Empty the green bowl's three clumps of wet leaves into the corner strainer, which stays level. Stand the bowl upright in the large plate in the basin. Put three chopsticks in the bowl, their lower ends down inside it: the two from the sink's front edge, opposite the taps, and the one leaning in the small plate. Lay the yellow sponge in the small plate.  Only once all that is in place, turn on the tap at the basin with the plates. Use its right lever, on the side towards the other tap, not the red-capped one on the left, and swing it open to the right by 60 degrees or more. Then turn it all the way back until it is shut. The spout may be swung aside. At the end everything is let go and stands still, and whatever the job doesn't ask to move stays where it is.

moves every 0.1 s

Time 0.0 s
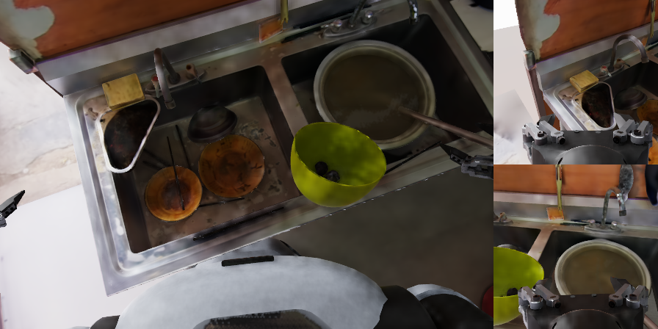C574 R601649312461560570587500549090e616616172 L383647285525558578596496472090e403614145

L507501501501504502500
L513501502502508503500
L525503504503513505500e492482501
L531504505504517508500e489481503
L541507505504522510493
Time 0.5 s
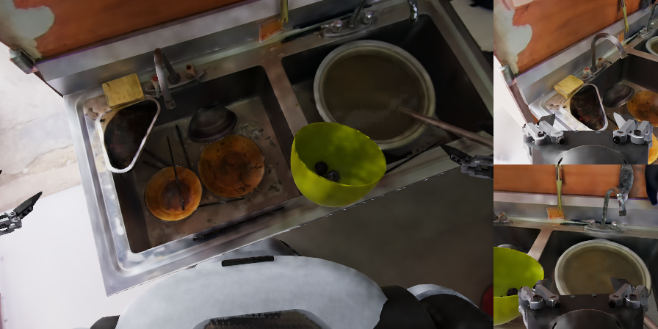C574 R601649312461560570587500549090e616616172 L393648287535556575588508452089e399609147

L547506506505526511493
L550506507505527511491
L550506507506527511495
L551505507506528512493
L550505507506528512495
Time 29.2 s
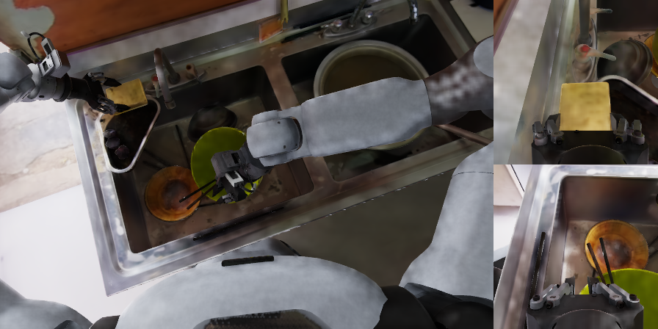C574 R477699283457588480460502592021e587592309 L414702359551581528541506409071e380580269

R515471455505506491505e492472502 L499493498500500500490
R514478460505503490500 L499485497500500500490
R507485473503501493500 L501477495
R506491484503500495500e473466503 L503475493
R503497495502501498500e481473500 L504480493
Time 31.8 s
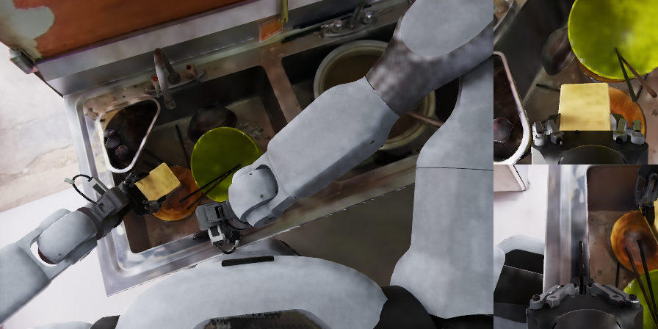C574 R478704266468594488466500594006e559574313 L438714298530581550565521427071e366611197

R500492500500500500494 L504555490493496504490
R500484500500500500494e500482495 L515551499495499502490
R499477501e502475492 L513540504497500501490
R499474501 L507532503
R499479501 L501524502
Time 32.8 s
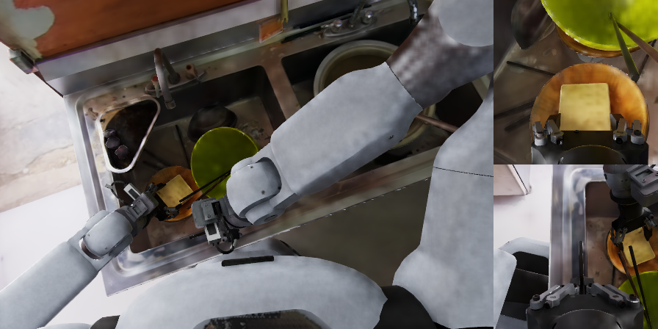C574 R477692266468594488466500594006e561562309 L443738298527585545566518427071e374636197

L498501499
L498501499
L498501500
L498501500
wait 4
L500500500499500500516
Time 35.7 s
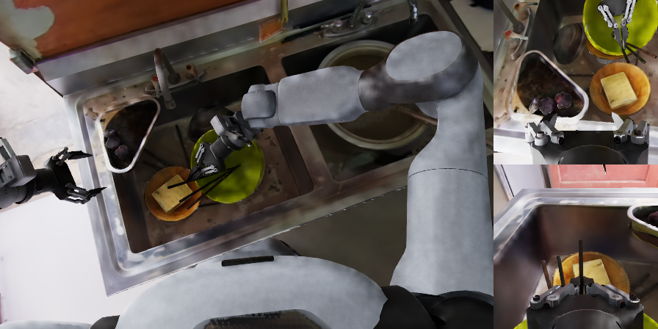C574 R456712299434561457449506586006e568603314 L409686301537586536545518412085e381541231

R501517502
R500509502500500500514 L502499500
R501504501500500500513 L502499500
R500502501501500500511
Re496497501
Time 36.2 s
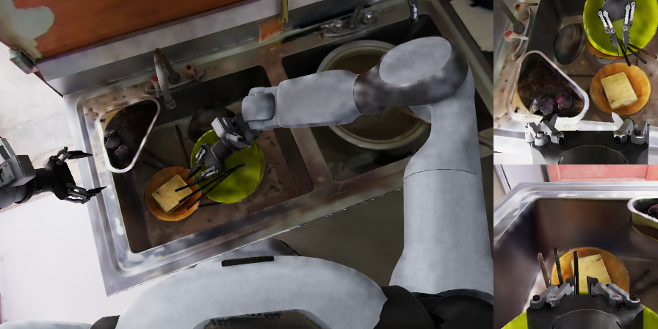C574 R456715299434562457449506586018e568605314 L409686301537586536545518412085e381541231

R509494505e503490501
R517486511
R517481523500506500500
R513479528500512499500
R507479534501519497500
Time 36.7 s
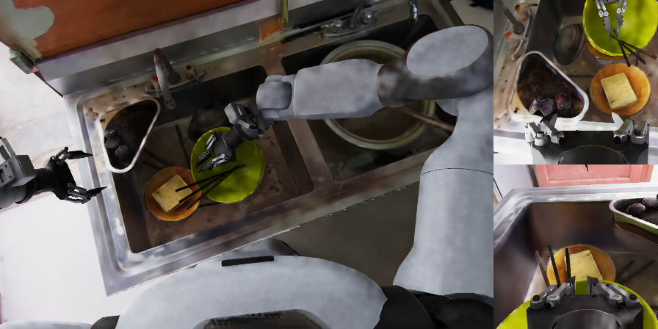C574 R463708309431563465460507592018e575599313 L409686301537585536545518412085e381541231

R501478538501524497500
R501479539501527497500
R503480540501528497500
R504481538500528497500
R506483537500528496500
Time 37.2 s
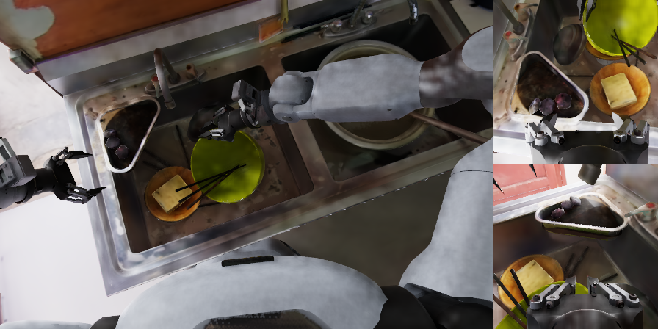C574 R465699331427568504512507599018e587592309 L409686301537585536545518412085e381541231

R507484538501528496500
R507482540501528496500
R505480544500527495505
R503476549500525494505
R500477544501519495500
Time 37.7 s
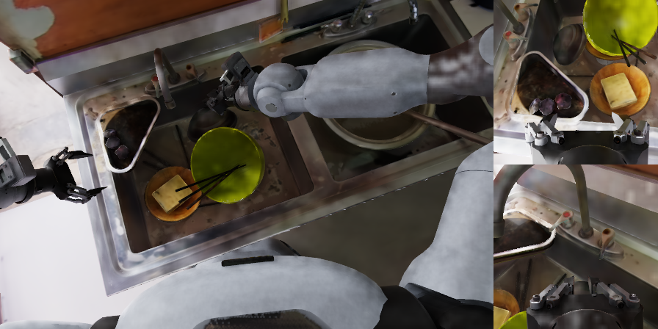C574 R468690354445575536558503582022e587589309 L409686301537585536545518412085e381541231

R500479539501515496500e488499505
R501487527501511497500e491501504
R499491517501507499500
R501498507500503499500
R501498504
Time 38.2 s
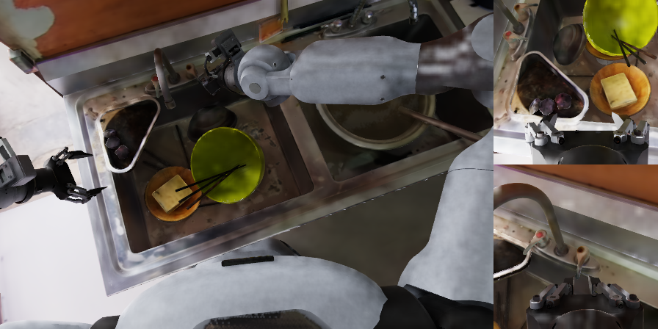C574 R468685364453577544568500573022e583589310 L409686301537585536545518412085e381541231

hold
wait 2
R495508504
R489517508
R487522508
R490521509
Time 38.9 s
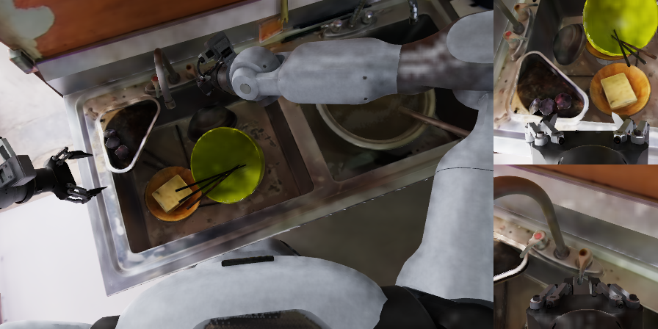C574 R464691366453577544569500573022e578592312 L409686301537585536545518412085e381541231

R493516508
R495513506
R498508504500500500490
R500504501500500500490
R503502502500496500493
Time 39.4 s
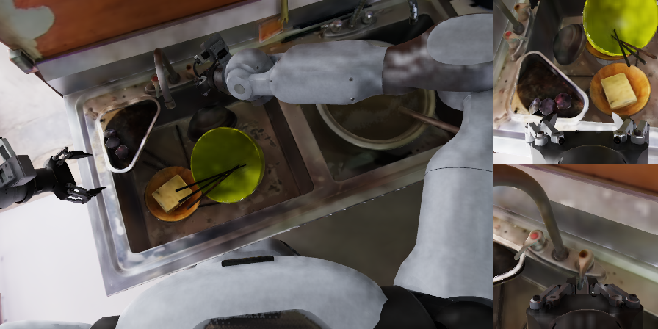C574 R462695368452577543568500574015e575594313 L409686301537585536545518412085e381541231

R505501502500492500500
R508501505500487499500
R510501509501483499500
R511501513501482500500
R511501515500482499500
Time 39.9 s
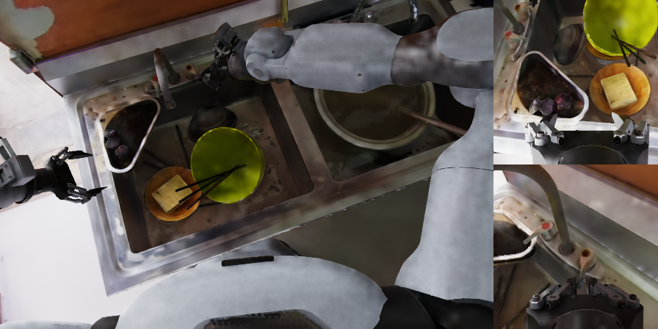C574 R464695369441576527543501590014e576591313 L409686301537585536545518412085e381541231

R511501517501483499500
R510500519502483499500
R508501520501482499500
R506501521501482499500
R505501521502485500500
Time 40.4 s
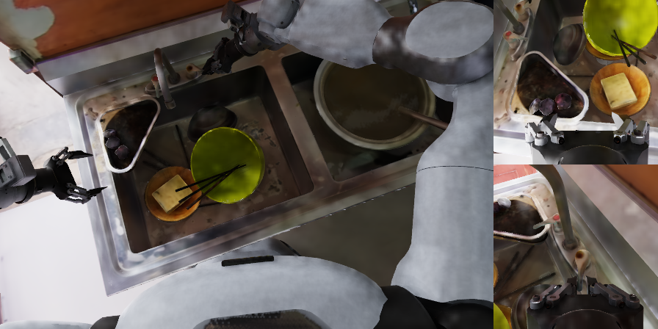C574 R465695374436576504508501600014e567592315 L409686301537585536545518412085e381541231

R504501519502486500500
R503501515501491499500
R503501513501495499500
R502501508e497510500
R502501506e503507500
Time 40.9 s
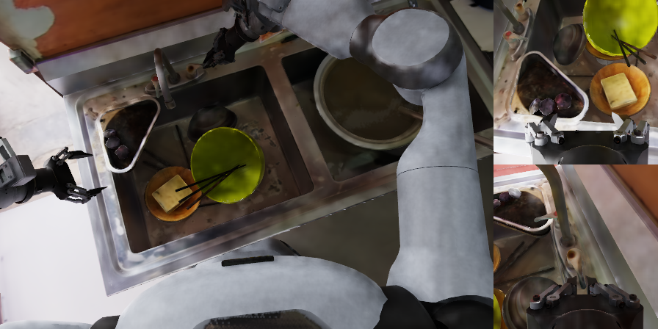C574 R466695379436577496494500600014e559597316 L409686301537585536545518412085e381541231

R501500502
R501500502
R501501502
R501501501
hold
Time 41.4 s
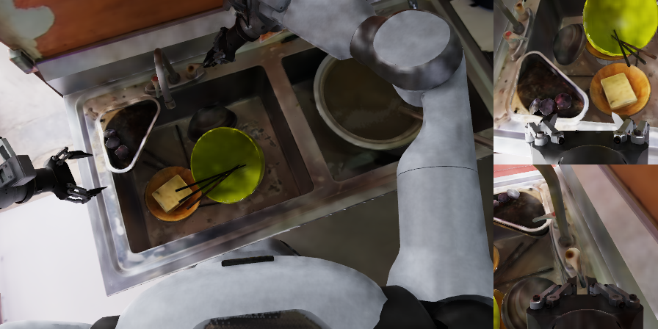C574 R466695379436577496495500600014e561597316 L409686301537585536545518412085e381541231

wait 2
R501500498501505500500
R502500495501509500500
R501500489499514500500
R500499485499517500500
R496499480499517501500
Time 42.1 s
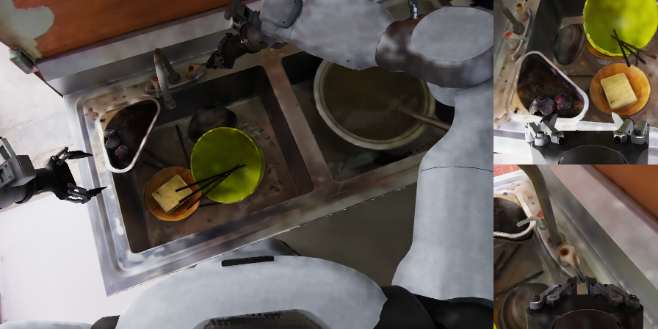C574 R468695379438577515521498598014e571594314 L409686301537585536545518412085e381541231

R494499477498518501500
R491499477498518501500
R488499476498517501500
R486499477498516502500
R485500478498515502500
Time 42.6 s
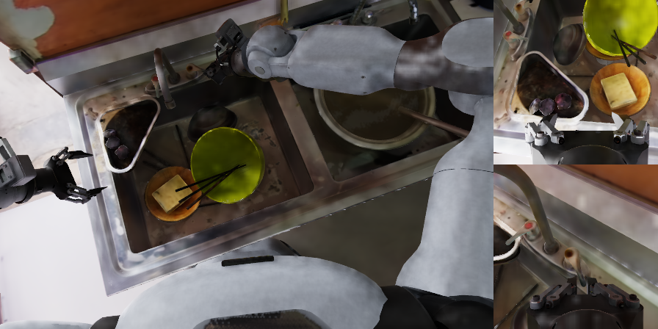C574 R466695374447577536554498584014e579596312 L409686301537585536545518412085e381541231

R486500482498512501500
R489501485499509501500e492499503
R490500489499506501500e491495503
R492500491499503500500
R493500493499503500500
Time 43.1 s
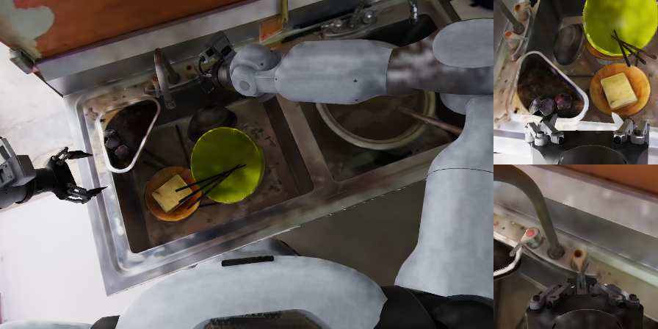C574 R463695370453577543567499575014e576596313 L409686301537585536545518412085e381541231

R492500493499503500500
R491500493500503501500
R491500493500503501500
R492500492499502501500e492496502
R492500493499502501500e492495502
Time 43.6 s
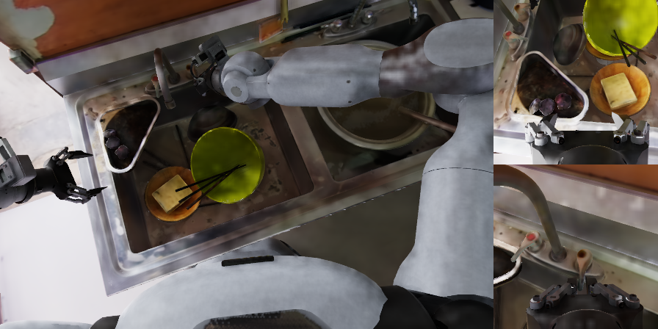C574 R462695369456577547572499570014e574597313 L409686301537585536545518412085e381541231

R495500495
R495500495
R499495493499499501509
R503490490499499501509
R508484488499498500509
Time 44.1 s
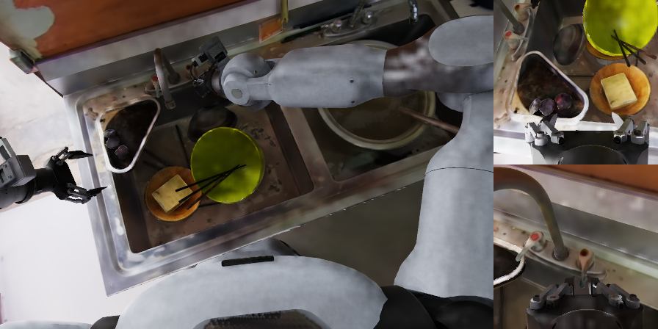C574 R463693366456577546572500570022e576595313 L409686301537585536545518412085e381541231

R512481489500498500505
R515475487500497501500
R517472484500497500500
R513477487
R507485490499498501500
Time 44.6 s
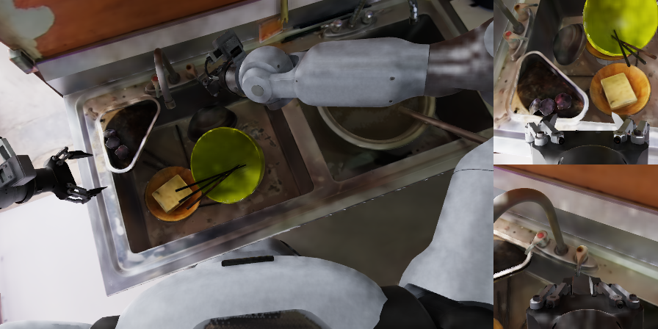C574 R470682361454577545569499572025e586588309 L409686301537585536545518412085e381541231

R503494494
R501497498
R498499497
R499500498
hold
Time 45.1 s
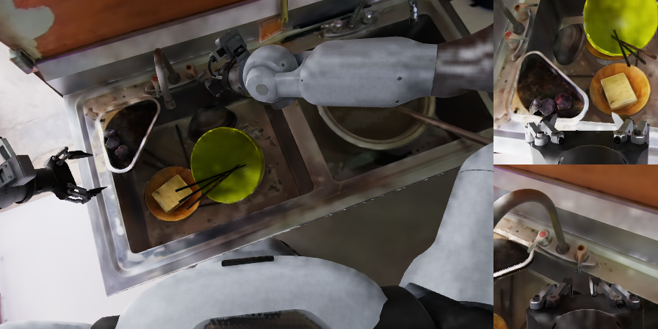C574 R471681360453577544569500572025e587587308 L409686301537585536545518412085e381541231

hold
hold
hold
hold
hold
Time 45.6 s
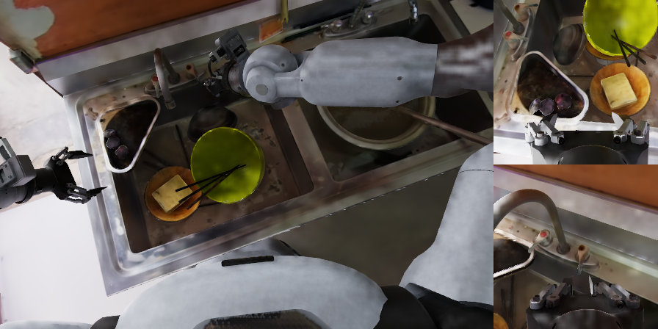C574 R471681360453577544569500573025e587587308 L409686301537585536545518412085e381541231

hold
hold
hold
hold
hold
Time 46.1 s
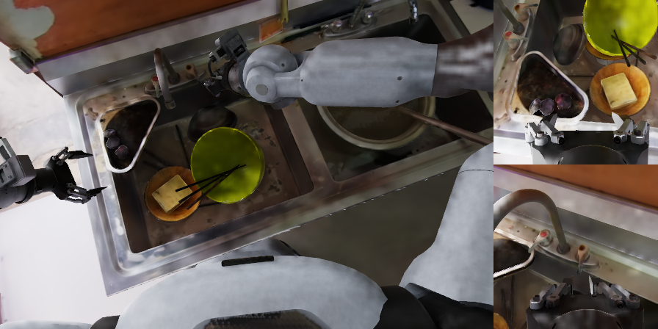C574 R471681360453577544569500573025e587587308 L409686301537585536545518412085e381541231

done
